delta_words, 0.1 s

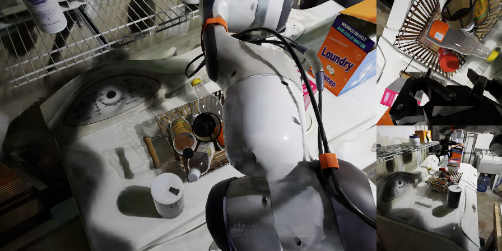R 155 577 562, -2 100 -5, -86 1 51, 83. Camera 773, 0 83 56, 100 0 0

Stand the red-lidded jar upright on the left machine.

R left 5 down 9 away 6 tipnear 1 cw 1 open 1
